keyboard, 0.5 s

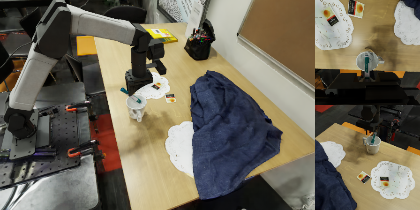R -77 498 541, 2 100 0, 39 0 -92, 13. Camera 650, 6 72 69, 100 -9 0

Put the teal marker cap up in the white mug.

> d8 f24 w3 k1 j2 x13
